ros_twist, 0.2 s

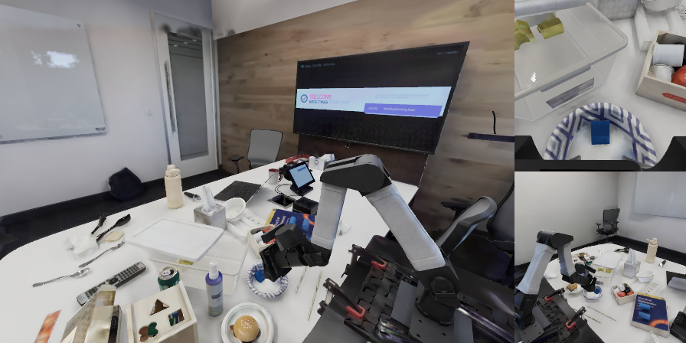R 417 66 68, 78 -5 -62, -5 -100 1, 46. Camera 87 534 648, 62 -71 -34, -75 -66 3

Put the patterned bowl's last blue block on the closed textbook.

twist: {linear: {x: 0.029, y: 0.000, z: -0.018}, angular: {x: 0.01, y: 0.00, z: 0.05}}
gripper: {position: 0.046}
